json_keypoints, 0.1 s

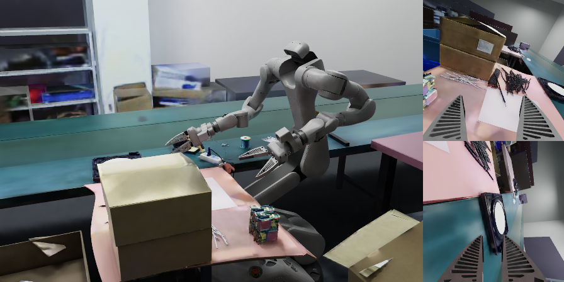R 560 -221 90, 93 -8 -37, 34 -22 91, 40. L 353 271 161, 93 3 -36, 14 -95 28, 119. Camera 1006 1629 822, -32 -88 -34, -94 34 0
{"right": {"points": [448.5, -211.1, 134.4, 549.4, -214.7, 62.9, 570.0, -227.9, 117.9]}, "left": {"points": [241.0, 267.1, 204.7, 362.6, 205.1, 180.5, 342.8, 336.7, 141.4]}}

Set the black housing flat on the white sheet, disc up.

{"right": {"points": [496.4, -213.5, 117.7, 598.3, -221.7, 48.0, 618.6, -227.7, 104.3]}, "left": {"points": [241.0, 267.1, 204.7, 362.6, 205.1, 180.5, 342.9, 336.7, 141.5]}}
